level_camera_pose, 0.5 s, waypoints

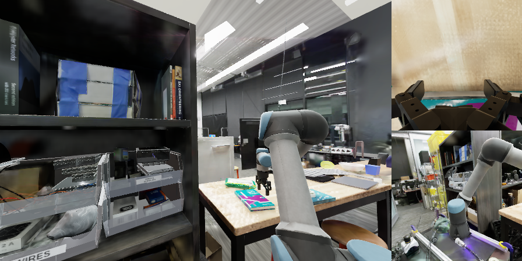R 468 423 964, 0 100 1, 12 1 -99, 85. Camera 459, 0 -2 100, 100 1 0
R617606491500600501512501401085

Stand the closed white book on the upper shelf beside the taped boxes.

R610612493500600500522500402085
